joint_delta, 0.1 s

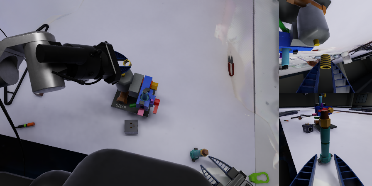R joints -18 -90 96 -100 -44 -70 -98, 196 -250 53, 57 80 -17, 81 -58 0, 39. L joints -65 80 -44 -127 76 53 -98, 433 94 229, 53 -48 -70, 80 55 23, 24. Camera 127 -17 776, 36 8 -93, 22 -98 0

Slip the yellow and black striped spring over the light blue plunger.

R500500500500500500500501 L442448509490518587410476
